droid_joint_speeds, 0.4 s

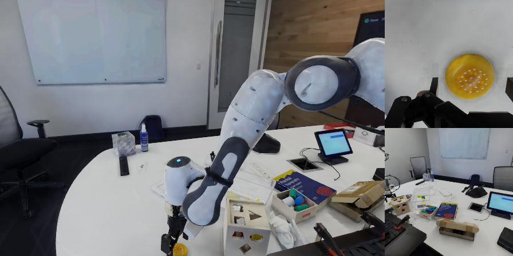R joints 45 61 5 -98 -14 158 21, 391 484 24, 0 0 -100, -63 78 0, 85. Camera -157 618 681, 89 -28 -35, -29 -96 3

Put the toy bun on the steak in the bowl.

[0.00, 0.07, -0.01, 0.05, 0.00, 0.02, 0.00, 0.02]
